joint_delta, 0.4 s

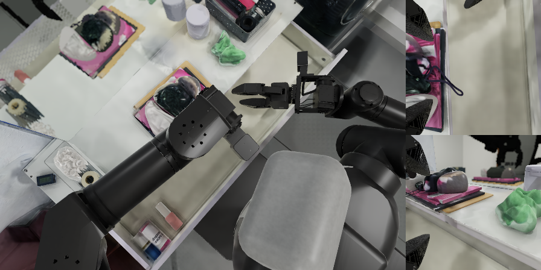R joints 59 -36 -32 -147 -133 20 -17, 321 -208 37, 76 53 -38, -31 -22 -93, 92. L joints 73 165 81 -114 -1 6 -81, 341 -83 67, 18 -2 -98, 8 100 -1, 92. Camera 227 43 792, 11 -13 -99, -75 -66 0

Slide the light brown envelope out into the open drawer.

R481488523516509491503496
